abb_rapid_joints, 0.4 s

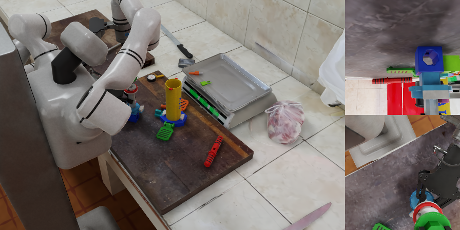R joints 121 100 -116 -50 -87 -109 -252, 243 90 255, 2 -4 -100, 42 91 -3, 28. L joints 36 -111 94 110 76 68 94, 242 91 135, 56 -79 -25, 82 58 0, 16. Camera -221 -833 1010, 42 60 -68, 82 -58 0
T_ROB_R: MoveAbsJ [121.4,99.6,-116.1,-49.9,-87.1,-109.1,-251.9], vmax, fine, tool0;
T_ROB_R: g_MoveTo 27.9;
T_ROB_L: MoveAbsJ [36.1,-110.6,93.7,109.8,76.4,68.3,93.6], vmax, fine, tool0;
T_ROB_L: g_MoveTo 15.9;

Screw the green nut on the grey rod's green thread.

T_ROB_R: MoveAbsJ [118.9,100.6,-116.7,-53.6,-88.1,-107.4,-252.8], vmax, fine, tool0;
T_ROB_R: g_MoveTo 26.2;
T_ROB_L: g_MoveTo 2.0;
